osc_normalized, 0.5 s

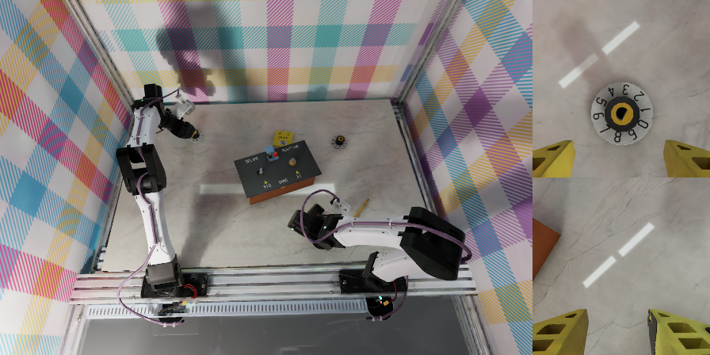R 212 -170 42, 69 -20 -70, -57 -74 -35, 39. L 571 319 75, 40 -35 -85, -66 -75 0, 56. Camera -162 21 959, 49 -1 -87, -2 -100 -1

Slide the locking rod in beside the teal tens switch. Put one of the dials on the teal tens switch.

[-0.128, -0.217, 0.008, -0.220, 0.172, -0.054, 0.23, -0.001, -0.005, 0.004, 0.003, -0.008, 0.002, -0.13]
